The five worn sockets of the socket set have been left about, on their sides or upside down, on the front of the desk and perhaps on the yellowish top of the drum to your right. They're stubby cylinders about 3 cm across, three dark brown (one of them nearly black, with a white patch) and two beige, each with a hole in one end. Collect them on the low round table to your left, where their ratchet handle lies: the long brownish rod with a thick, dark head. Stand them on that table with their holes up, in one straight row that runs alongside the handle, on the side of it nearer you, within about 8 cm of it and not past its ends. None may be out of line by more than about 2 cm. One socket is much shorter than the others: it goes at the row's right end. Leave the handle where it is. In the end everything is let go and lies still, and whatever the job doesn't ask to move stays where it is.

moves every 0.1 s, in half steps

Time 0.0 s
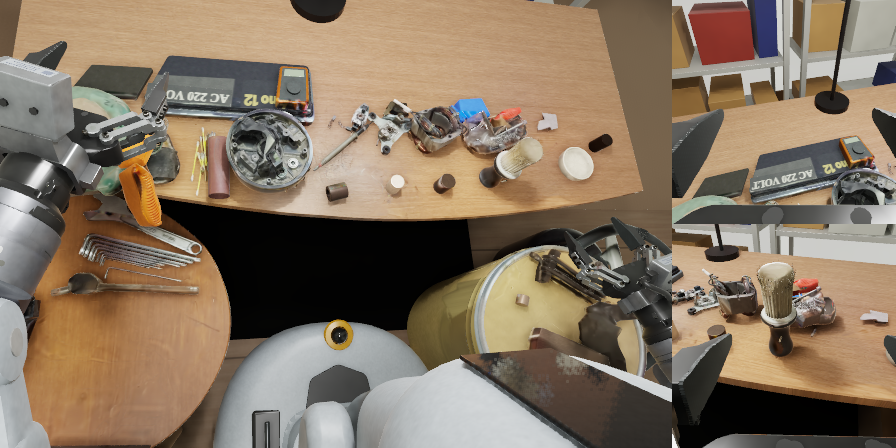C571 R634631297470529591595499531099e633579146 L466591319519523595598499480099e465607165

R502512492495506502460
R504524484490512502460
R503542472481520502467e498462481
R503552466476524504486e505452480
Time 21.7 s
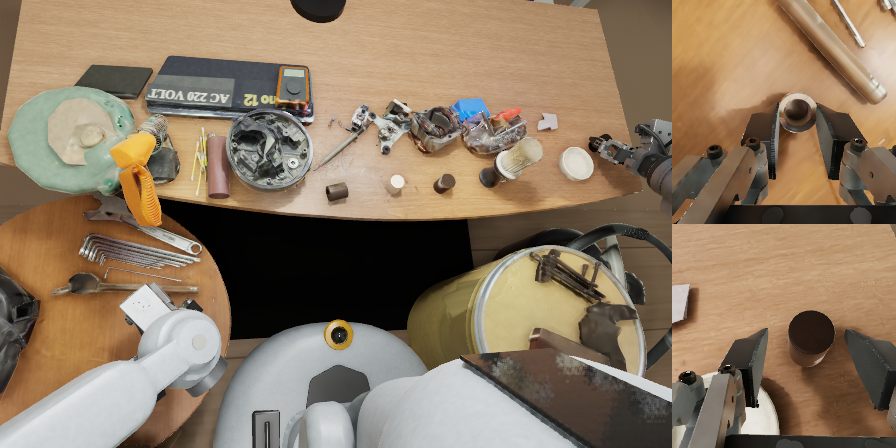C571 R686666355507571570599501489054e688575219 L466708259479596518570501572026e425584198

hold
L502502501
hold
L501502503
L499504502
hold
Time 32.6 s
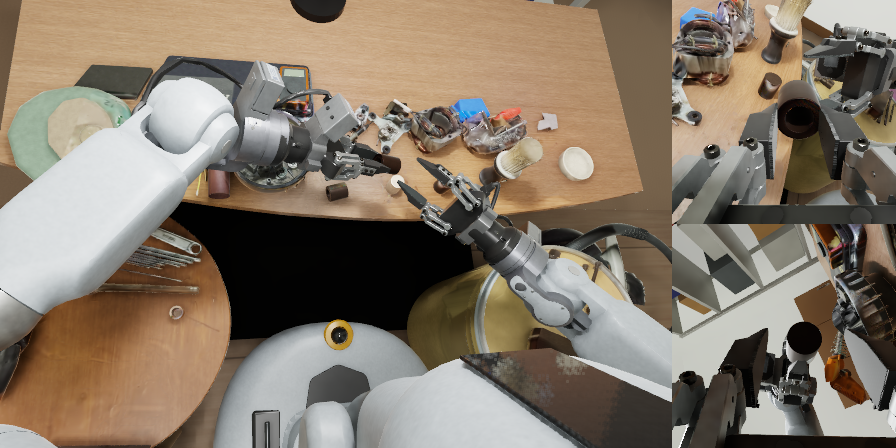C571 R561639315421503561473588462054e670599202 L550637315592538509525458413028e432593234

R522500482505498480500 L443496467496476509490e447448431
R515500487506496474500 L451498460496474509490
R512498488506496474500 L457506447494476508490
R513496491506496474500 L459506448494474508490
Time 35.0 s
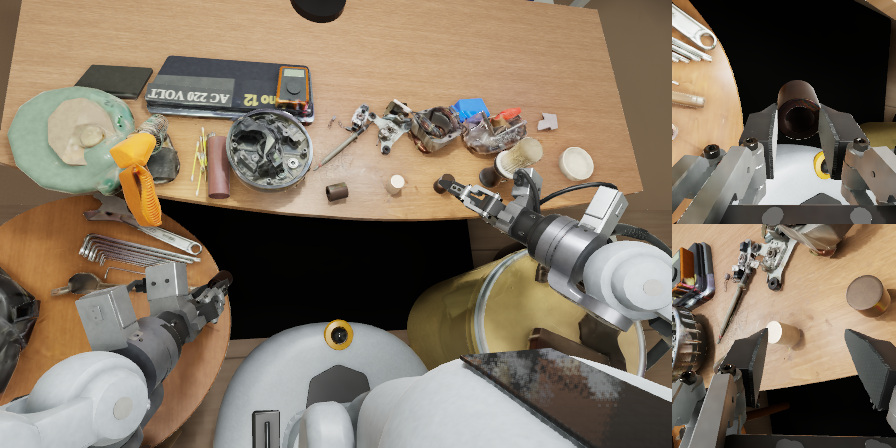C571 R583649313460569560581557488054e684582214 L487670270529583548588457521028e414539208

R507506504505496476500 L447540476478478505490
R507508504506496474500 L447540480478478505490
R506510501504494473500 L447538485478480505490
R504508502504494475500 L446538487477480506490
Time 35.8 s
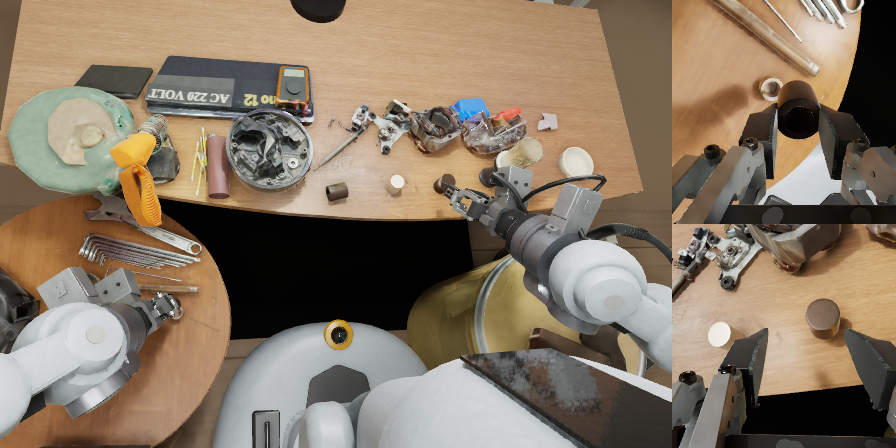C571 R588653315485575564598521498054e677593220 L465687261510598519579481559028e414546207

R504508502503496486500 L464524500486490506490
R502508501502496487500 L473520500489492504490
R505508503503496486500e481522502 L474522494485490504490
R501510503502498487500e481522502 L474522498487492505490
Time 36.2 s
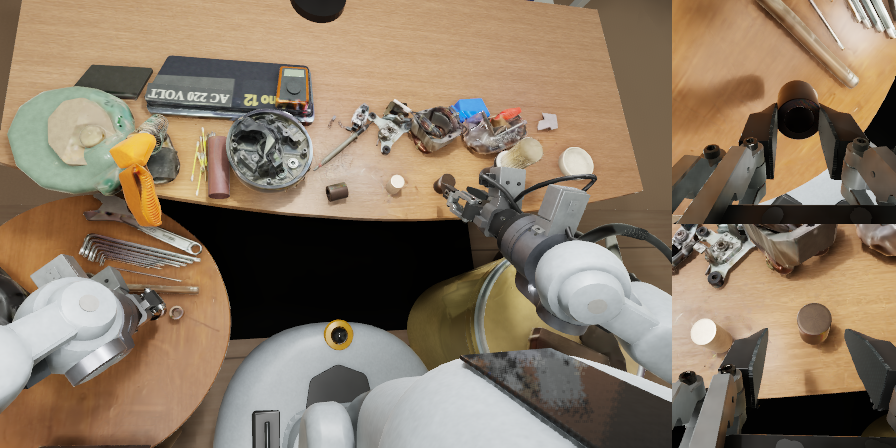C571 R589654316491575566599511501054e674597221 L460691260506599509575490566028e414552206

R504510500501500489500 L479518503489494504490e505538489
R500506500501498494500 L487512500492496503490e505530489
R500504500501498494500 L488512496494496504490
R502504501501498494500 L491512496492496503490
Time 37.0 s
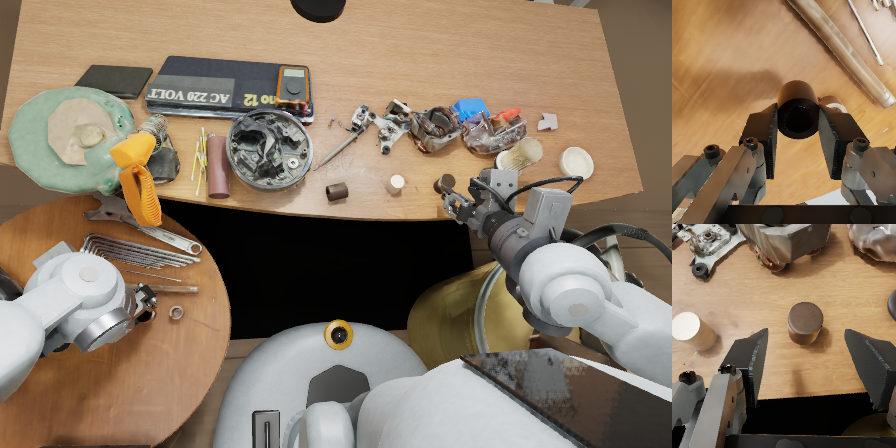C571 R590656316498574567600501502054e671600223 L455696258501600498571501570028e416561205

Re503496508 L496504503
Re504496509
hold
hold
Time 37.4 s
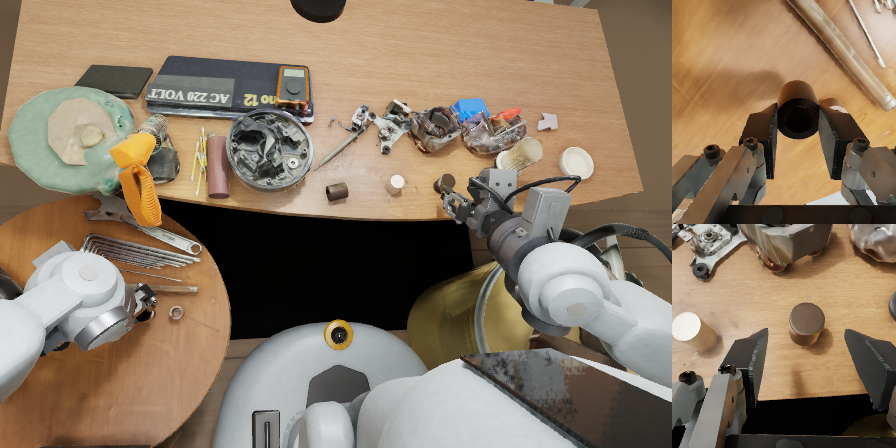C571 R590656317498574567600501502054e672600224 L455697258501600498571501571028e416562205

hold
R503516508 L499514502
R503528517 L499526502
R502520514 L500520500
R500516513 L499516497
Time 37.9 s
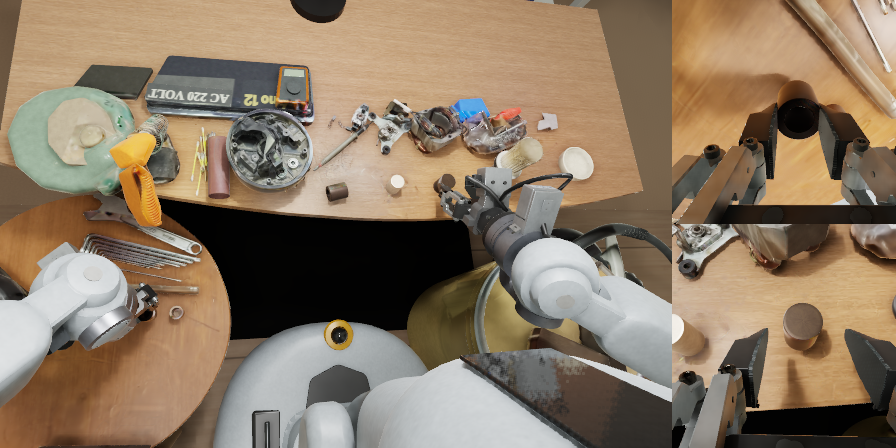C571 R591660319498575567600500502054e671600224 L455700259501600498571501571028e417566204

R497518514 L500518500
R500520513 L501520498
R499516511 L500516500
R498514508 L500514500
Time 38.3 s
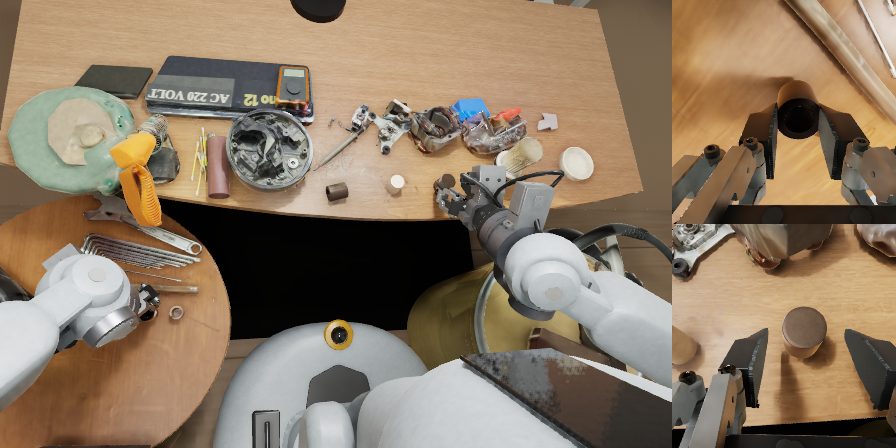C571 R591663321498575567600500502054e670601225 L455704259501600498571501571028e418569204

R498512508 L501514498
R498512508500498500500e500498513 L501512498
R497512510e500498513 L501512498
R501508507 L500510500
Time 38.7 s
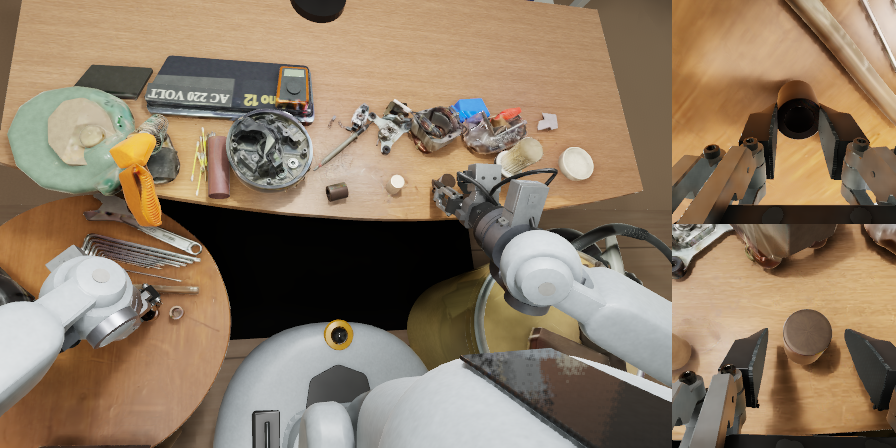C571 R591666323498575567600500503054e670601227 L455706259501600498571501571028e419570204

R499504502 L501504498
hold
hold
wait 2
R499500502500500500464 L501500498498500499528
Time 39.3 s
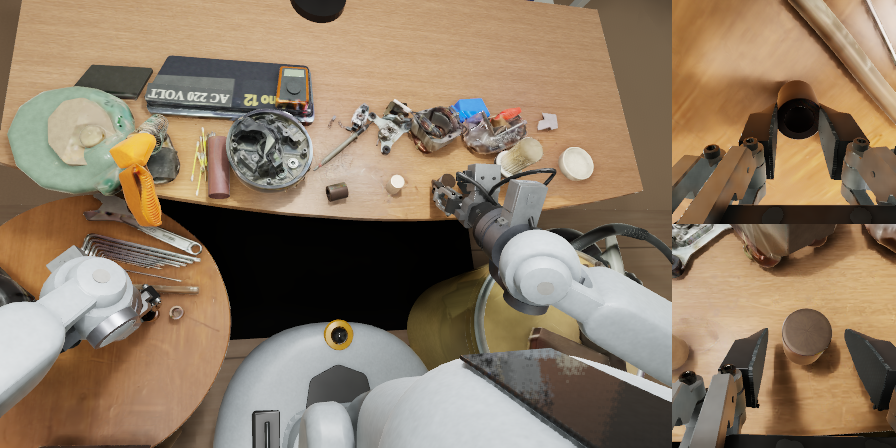C571 R591666323498575567600500503049e670601227 L455706259501600498571501570030e419571204

R499500502500500500464 L500500500498500499528
R500500500500500500475 L500502500500500500521
R500500500500500500489 L498502499500500500506
R500500500500500500489
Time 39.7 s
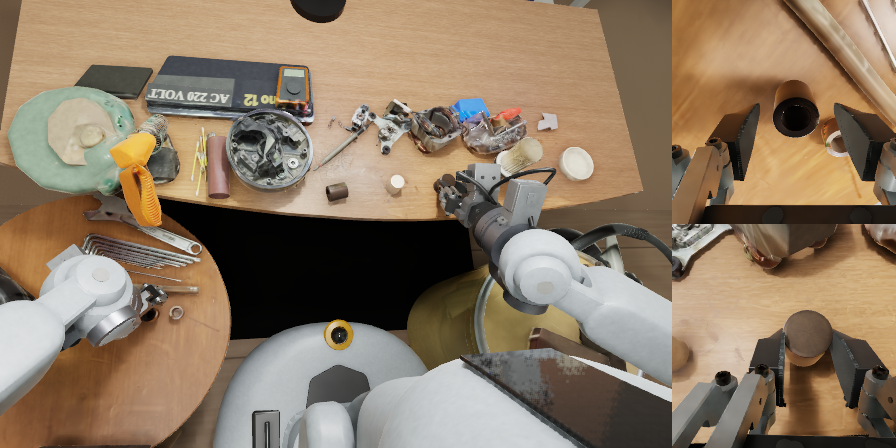C571 R591666323498575567600500503030e670601227 L455706259501600498571501570054e418570204

R500500500500500500489
hold
R499480497 L501480498
R497458492 L503460499
R491450496497502514490 L511440505509510496500
R486454497493504528490 L523432507518518491500
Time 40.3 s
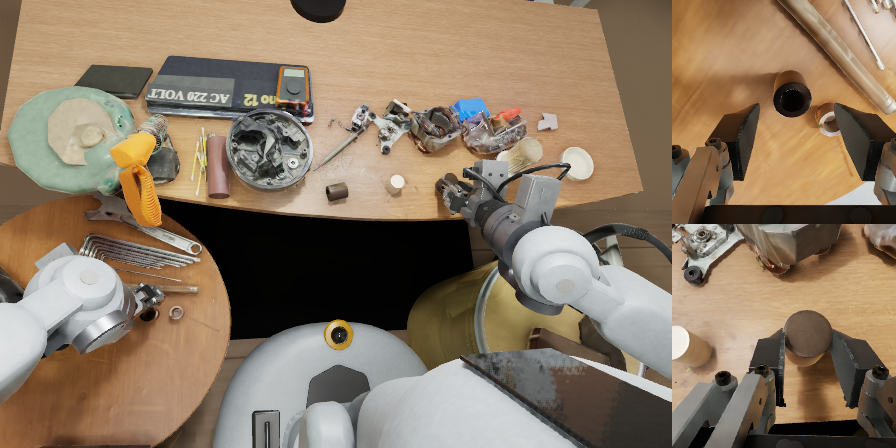C571 R589660321493576564600507502030e672599227 L455698259504600502574496568054e416561205

R497466501496504521490 L521448502513516491500
R491470500498504521490 L533452501513518491500
R480474495492506530490 L538444503519522489500
R489474499496504522490 L534454499513518491500
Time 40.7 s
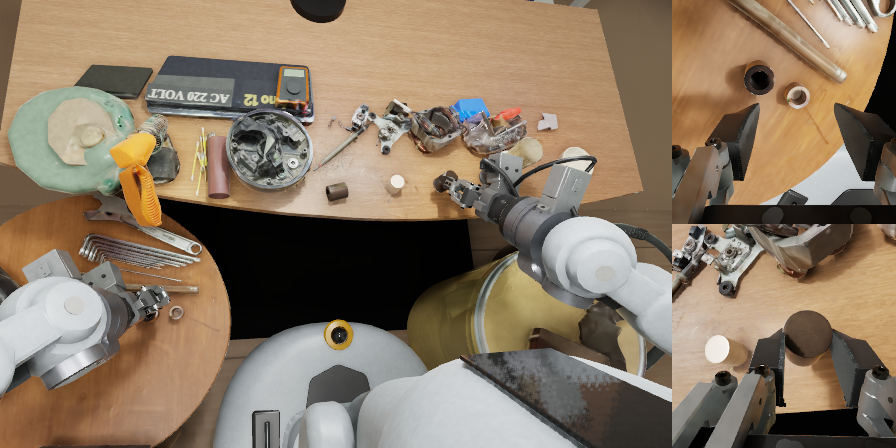C571 R586655321481577561597525498030e676595224 L461687261511599512581484556054e414545207

R487474503496504521490 L535458497513518493500
R476478495493504528490 L546448503516522490500
R482478500496504522490 L538458501513518493500
R483482498496504522490 L538458501513518491500
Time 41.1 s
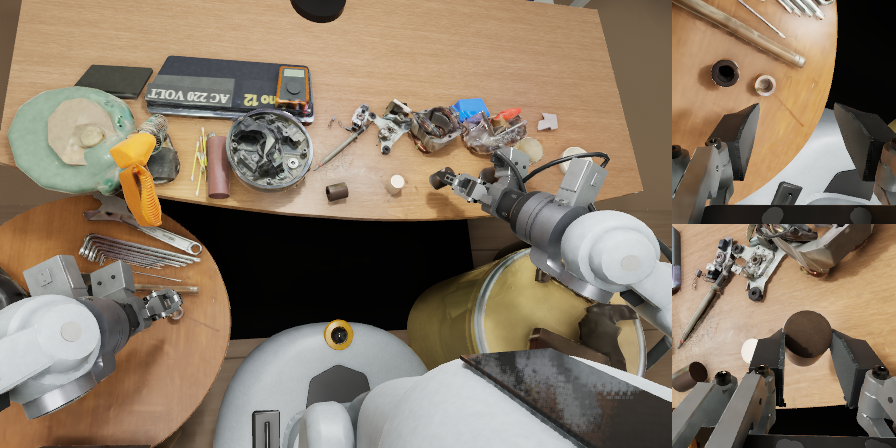C571 R582651320469575558591542494030e678592222 L468678262519596521587474542054e414534210

R472480497492504530490 L545448504516522490500
R480484499494504521490e499502484 L534458503513518493500
R483486503496504521490e495506482 L538456503513518493500
R470486497493504528490 L539448506517522493500
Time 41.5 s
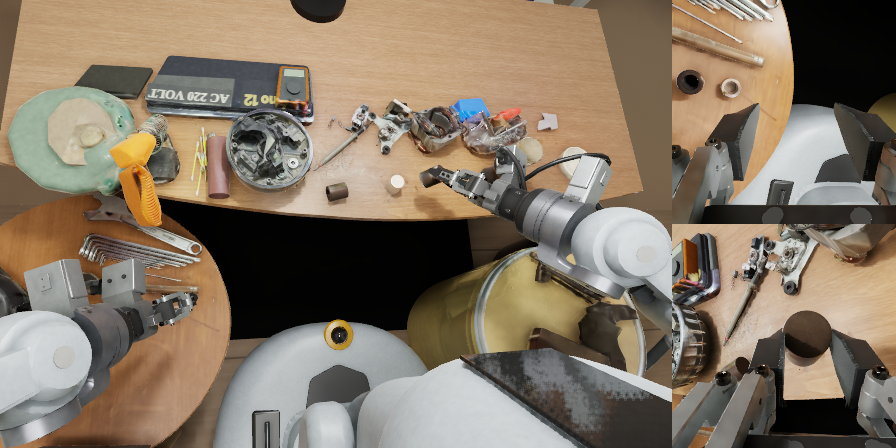C571 R576648319457571555581558490030e678592219 L475669263528592528590465526054e416524213

R480490499494504521490 L538456505513518493500e512456521
R477490502493504523490 L535456506513518493500e513458520
R469488500492504530490 L541446512516524490500
R479492501494504521490 L534456508513520493500
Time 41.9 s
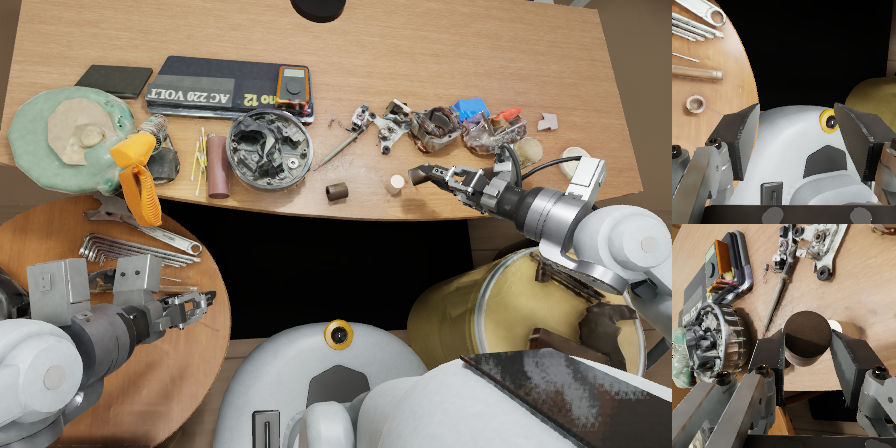C571 R570646318445565552569571484030e677593217 L483659265538587532590458509054e419515216

R478494500494504521490 L532456512512518495500
R467488499493504528490 L539446515515524492500
R476494499493504523490 L532454516514520494500
R475494501493504523490 L530456520514518494500
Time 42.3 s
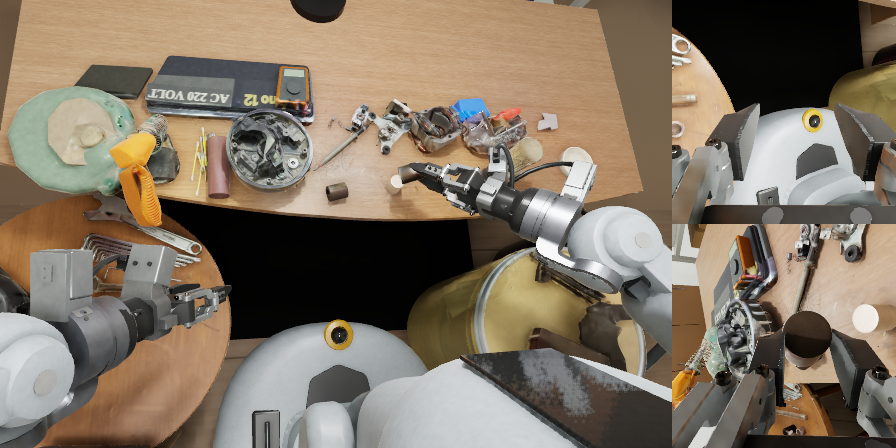C571 R564644318435557551555581479030e675595214 L489650268546582534588454491054e421509217

R467492499491504527490 L539446524515524492500
R471494499494502521490 L531456522513520493500
R471494499493502523490 L529458528513520493500
R465492498490504529490 L532452534514524494500
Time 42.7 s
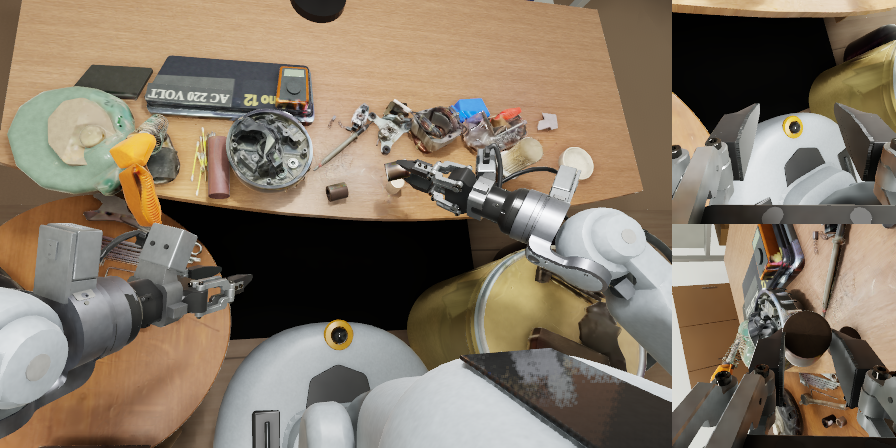C571 R556641317426547549538588473030e672599212 L497640272557576533582450473054e422506216

R473496500493504523490e473526482 L522460533513518495500
R467496499492502525490e469530482 L521464535512518495500
R456490498490504533490 L523460543514524494500
R450490497488504537490 L523460558517526493500
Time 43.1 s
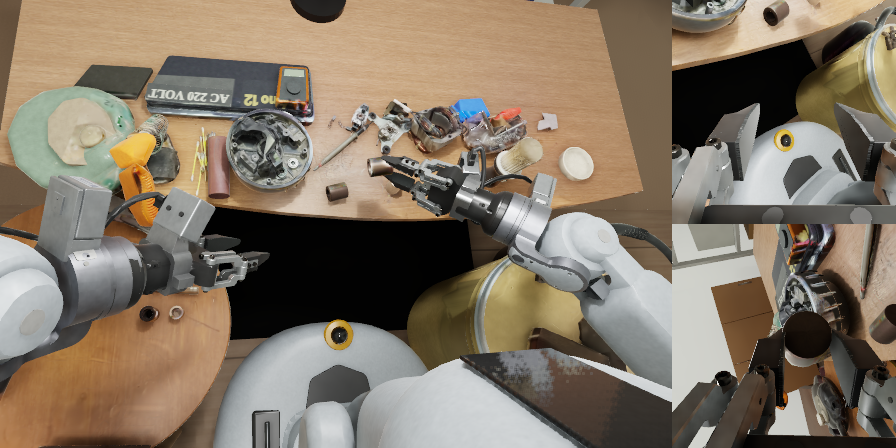C571 R549639317420535549521593468030e666605210 L502633279564570530575449458054e422507215

R447494494487502536490 L517466560514524494500
R445494497487502536490 L512472566514524494500
R445490497487504536490 L509476567514524494500
R444490497487504536490 L505482572515522492500
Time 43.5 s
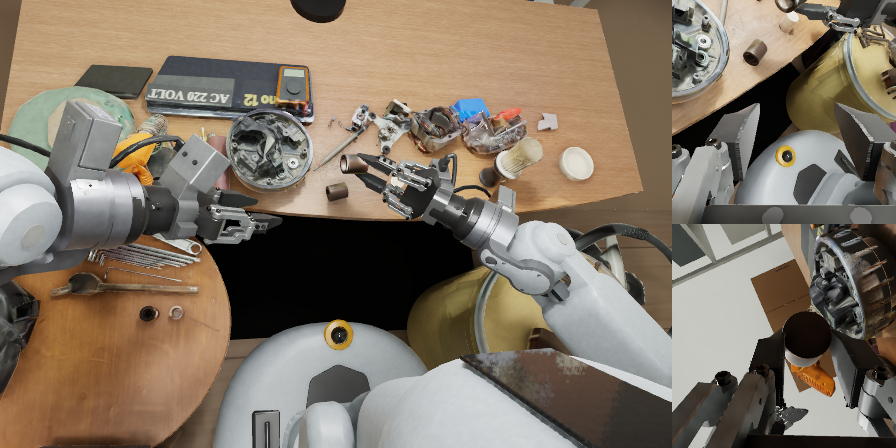C571 R538637316414517548495591459030e657612208 L506627290573564523563450440054e417520214

R442488496486502538490 L503486566513520493500
R465496498491500522490 L497492550509510496500
R465494498492502521490 L500494554509516496500e514450598
R451482500489504530490e467520513 L507498562510524494500e526430640
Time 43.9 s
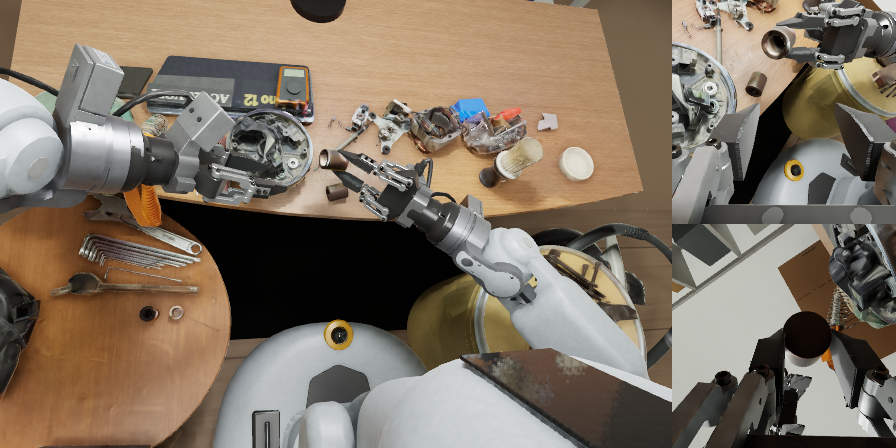C571 R528634316413500549473584452030e647617207 L509624303580557517549453427054e416529224

R444484492488500530490e470518516 L515510565512524495500
R459490493489500521490 L515520559510520494500
R479492498496500513490 L509514536506514496500
R492498498 L513518520
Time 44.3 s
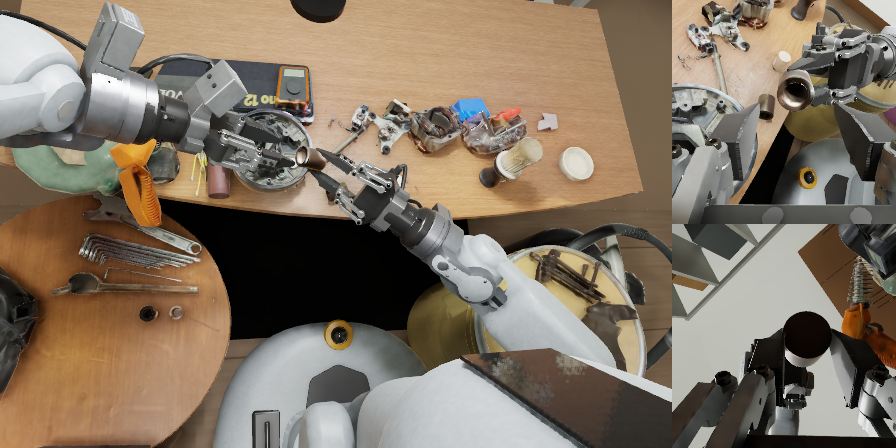C571 R520632314413490549462576448030e642620209 L512626312584554510538456419054e422525245

Re518494518 L525518508
Re522492520 L530516503500504500500
L526512502
L516508504
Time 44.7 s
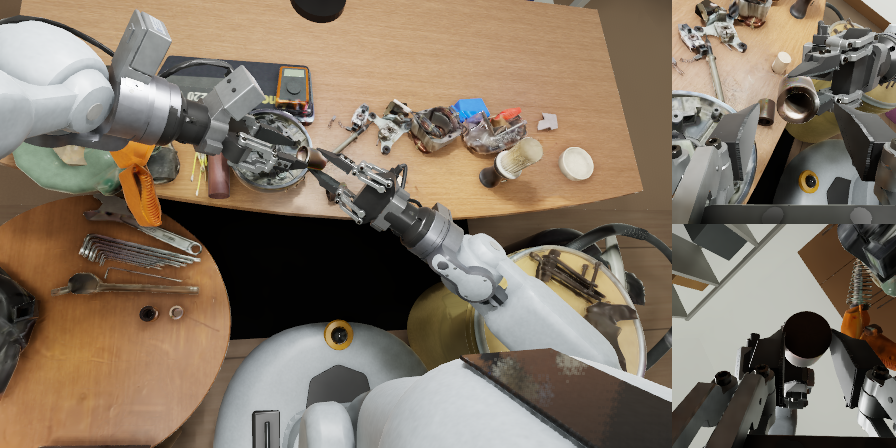C571 R520632315413490549462576448030e644619211 L516630313584554508536456418054e424525250

L513506502
Re518492518 L514506503
Re521492521 L517506502
L515506501
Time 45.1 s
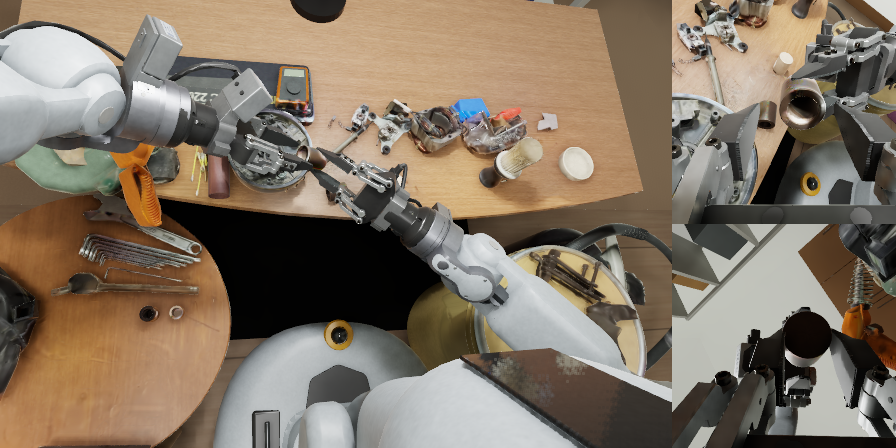C571 R520632315413490549462576448030e646619213 L519631313584554508537456418054e425526253

L516506499
L513504500
L509500500
Re512494512 L506498501
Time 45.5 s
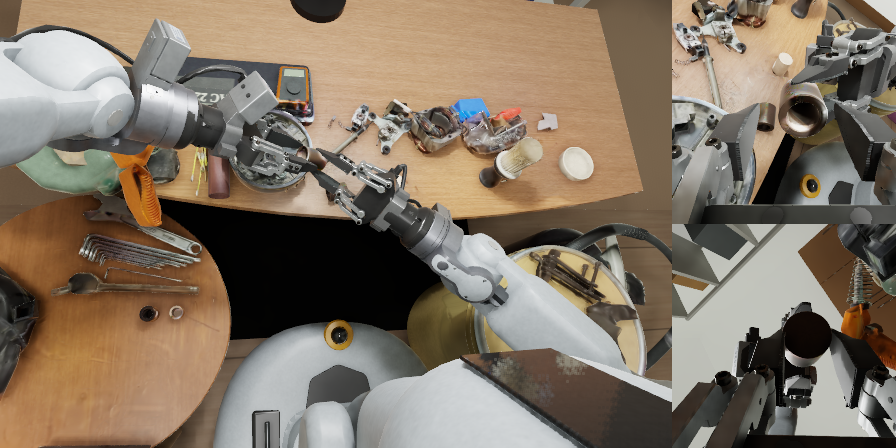C571 R520632314413490549462576448030e647618213 L520632313584554508537456418054e426526254

Re511496510 L504498500
hold
hold
hold
hold
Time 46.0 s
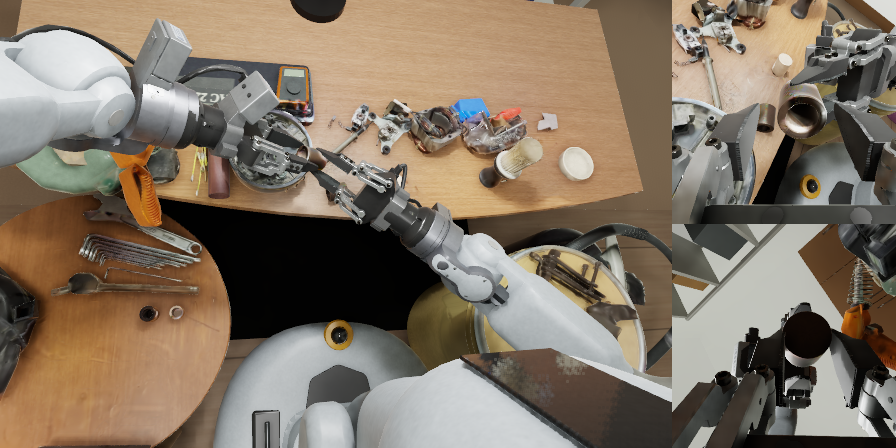C571 R520632314413490549462576448030e647618214 L520632314584554508536456418054e426526254

hold
hold
hold
L501500498501500498464
L503502495501500498464
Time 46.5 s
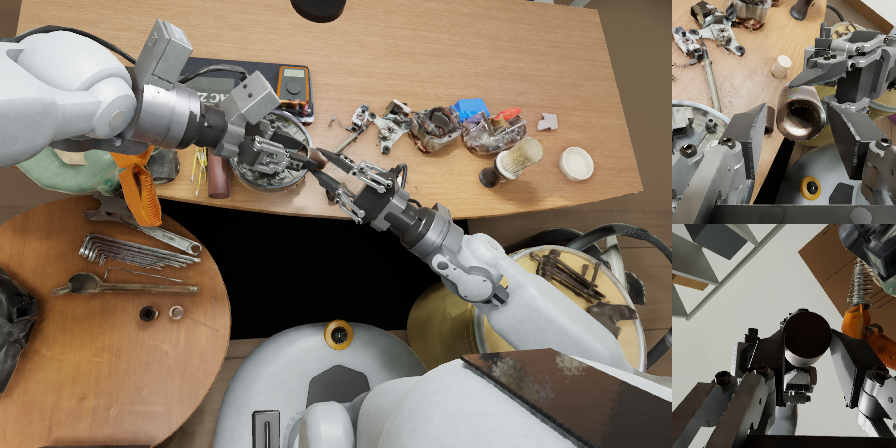C571 R520632315413490549462576448030e648618215 L521632313584553508536456418037e426526254

L501502494500500500475
L499500497500500500489
L499500497500500500489
L499502497500500500489
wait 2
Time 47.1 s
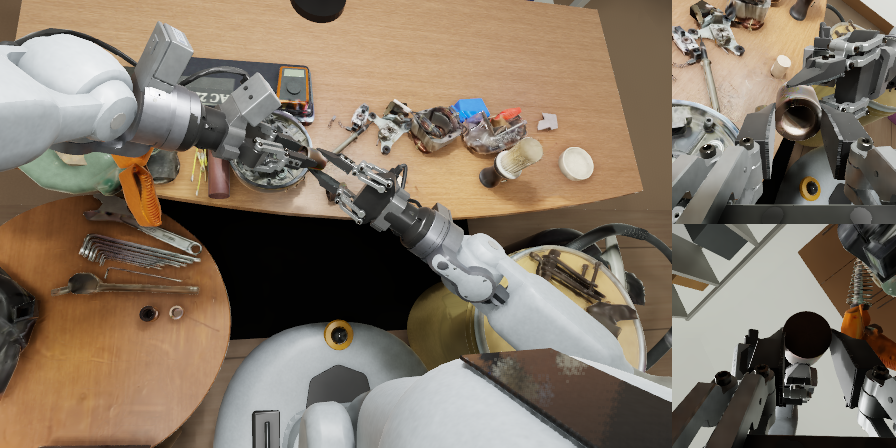C571 R520632314413490549462576448030e648618215 L521632313584553509536456418030e425526254

R500498500500500500526 L499500497
R500498500500500500526 L498500499
R503500499500500500520 L496498500
R504502497500500500506 L495496502
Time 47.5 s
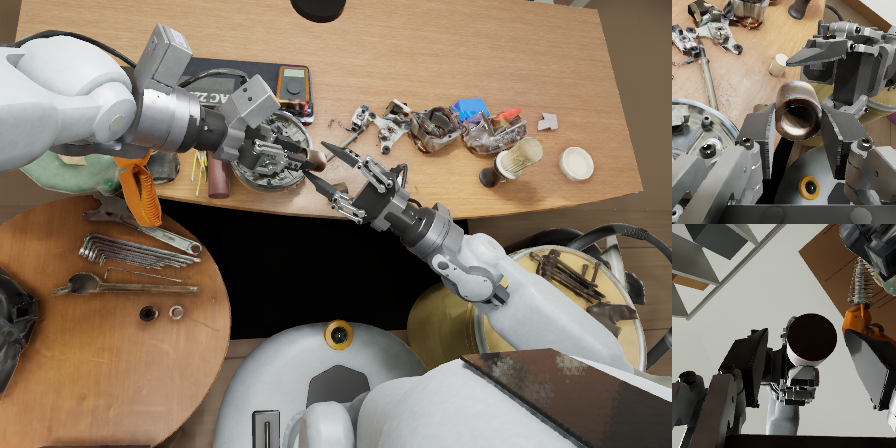C571 R521632315413490549462576448054e648618215 L521632313584553508536456418030e425526253

R513502493 L486492502
R521504488e529484501 L478486500
R530508484505498489500e545474504 L463484484500488504490
R533510478512496481500 L456484467498476508490
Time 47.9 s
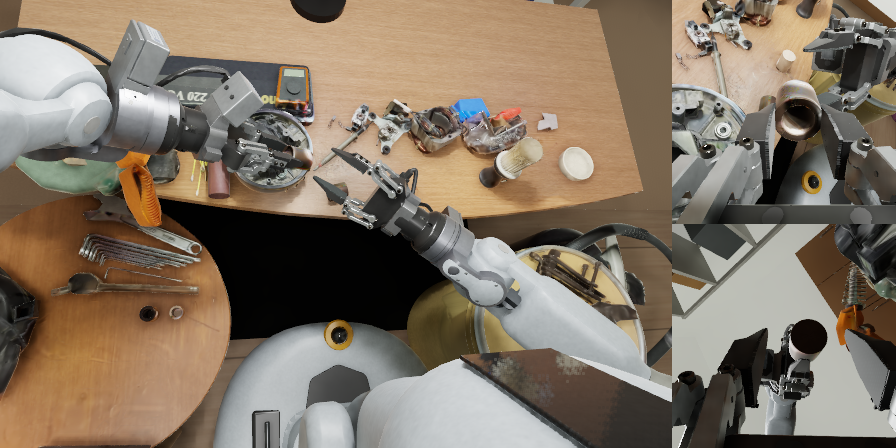C571 R525633312413493548466579450054e654614215 L514630311582556514542457420030e421528242

R531504482517494475500 L473492442496468507490
R528504485519492471500 L492500431497464505490
R528502489519492471500 L504508424496466504490
R529502492520492470500 L508510430495466502490
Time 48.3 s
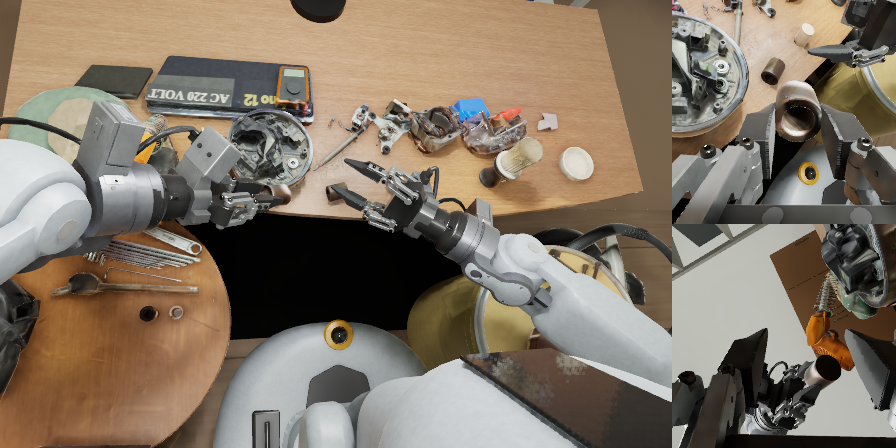C571 R531635309410505543486590460054e663608216 L509633297572562531564458435030e415545205

R529504492520492470500 L505512445497462501490e563672292
R528502494520492472500 L489518445496460503490e565562347
R527504495521492470500 L480530441491466504490
R529506496520494470500 L475536447491466504490
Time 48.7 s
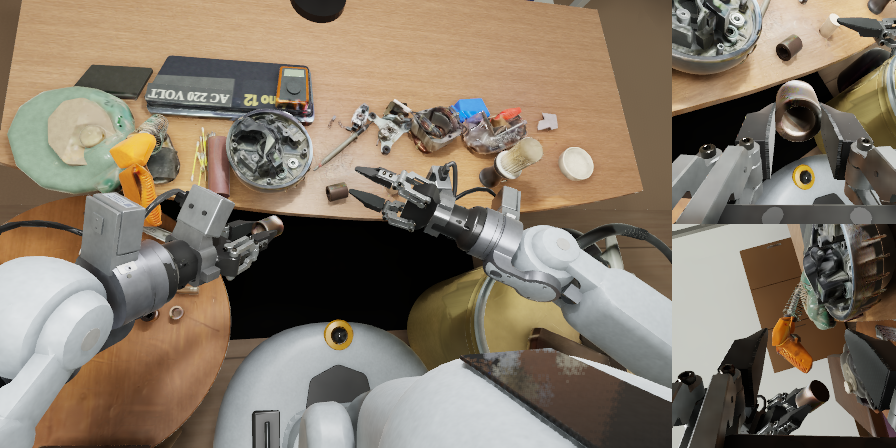C571 R537636308410519540509596474054e670601219 L505639286559566547580458457030e427565172

R528504498519494471500 L469540455491466504490e535472430
R528506498519492471500 L466540461490468502490e521458453
R529506501521492470500 L458544463487470503490
R529506501521492470500 L453546468486468502490
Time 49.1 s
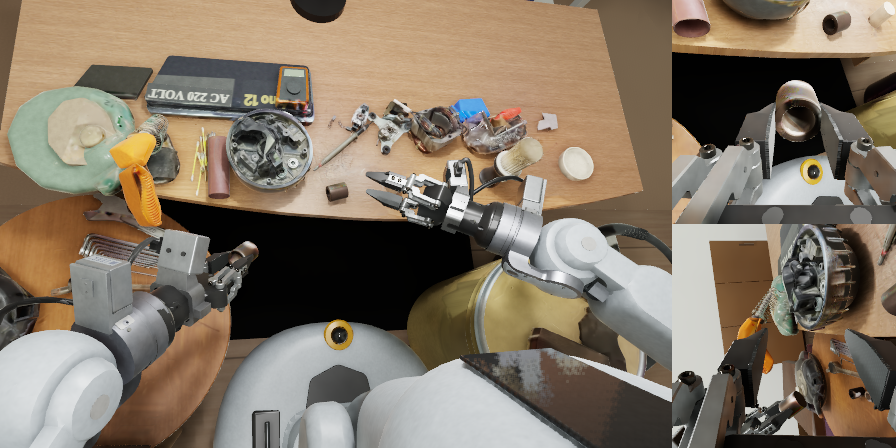C571 R543638308414533539531595489054e676595221 L497648278545571554589458481030e434561160

R527508500520492470500 L455546473487468500490e516484477
R527508500520492470500 L455548473487470500490e506482487
R525508499519492471500 L449552472484472501490
R524510501519492471500 L447550476482472500490
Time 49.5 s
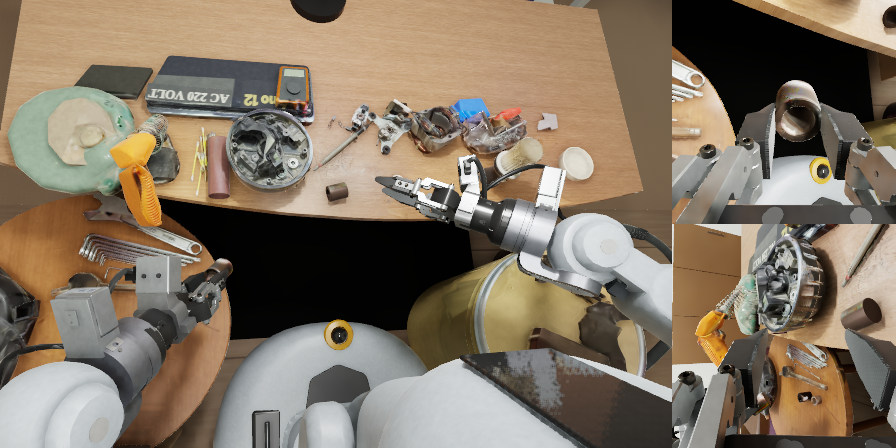C571 R549641309420546540551586504054e679590223 L487657273533577555590457505030e437559156

R526512502520492470500e507490504 L446550478481472502490
R526512502520492470500e505492503 L445548480481474502490e495500506
R523512503519494471500 L445548480482476500490e483498516
R523514503517492470500 L443550480481476502490
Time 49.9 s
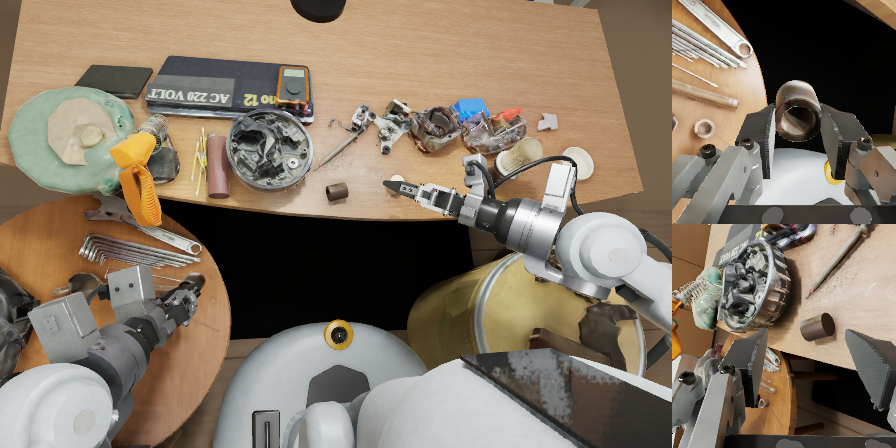C571 R555644310430557543568571519054e680588224 L477667269523584549587459528030e437561157

R521514502517492470500 L443552480477476502490
R524514505520492470500 L443548485477478502490e475508532
R521516502519492471500 L440546486478480505490e465500543
R521516502517492470500 L439548483476482504490
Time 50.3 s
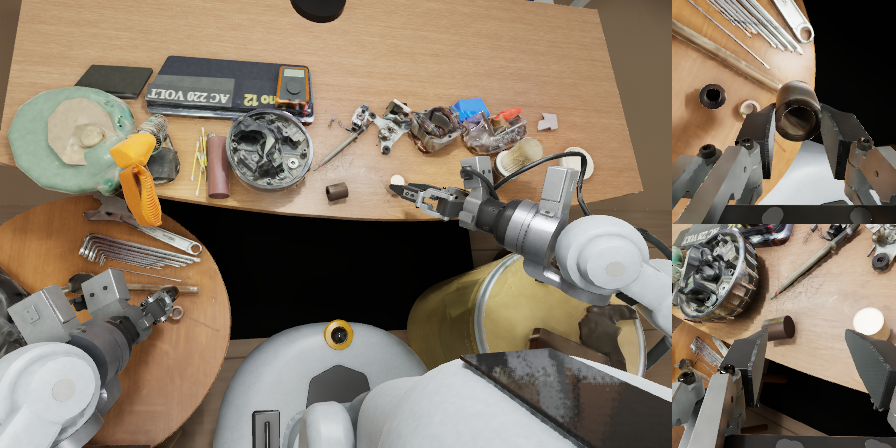C571 R560647311441565548581550531054e681588227 L466677265515592537581467548030e433563163

R519520503517492470500 L441546484474484503490
R515518505519492471500 L437546487473484505490
R514520503517492470500 L437546487472484506490e455496573
R513518502516492472500 L442544487474486507490e453488582
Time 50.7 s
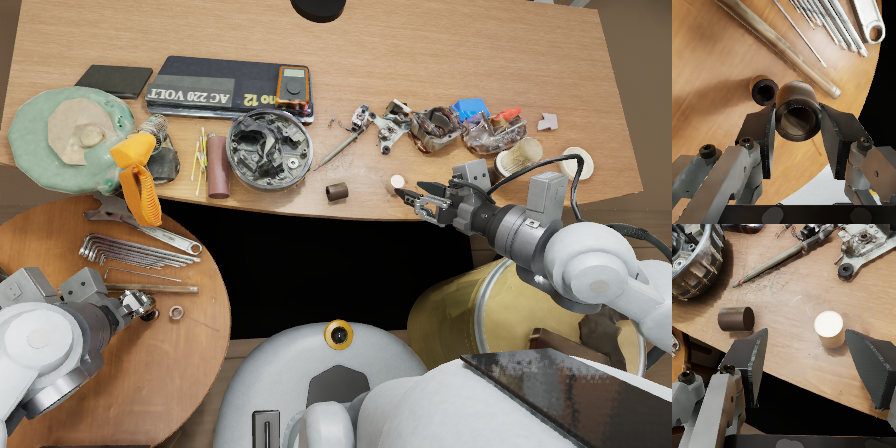C571 R565651313454570554587526541054e679590229 L455686262510598520575480563030e426564174

R504512500510494485500 L457528492484494505490
R504512500508496488500 L466524492485496504490
R508514506510496485500 L470526489482494505490
R505516503507496486500e497498523 L467524495486494506490
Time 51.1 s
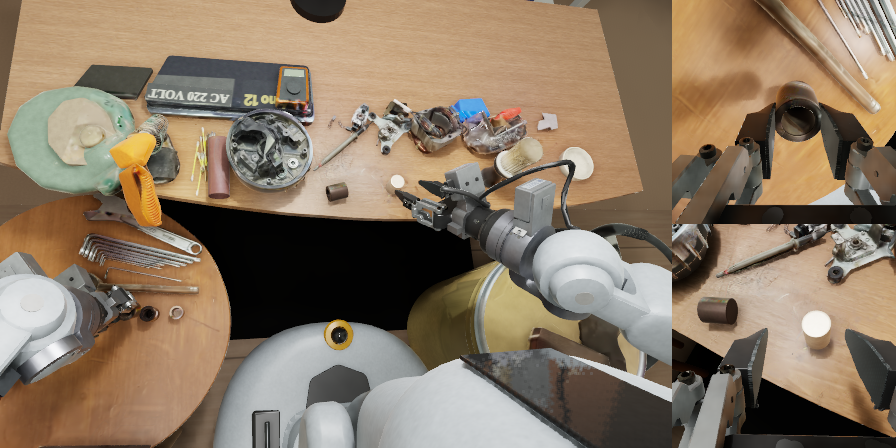C571 R566654314459571558588514546054e678591230 L449691260506599509573490568030e422565183

R505512503506498487500e500494527 L474520494487496505490e487500540
R506508501504498491500 L481514497492498503490e487492536
R504508500504498493500 L482512500494498504490
R505508503504498493500 L489514495492498503490
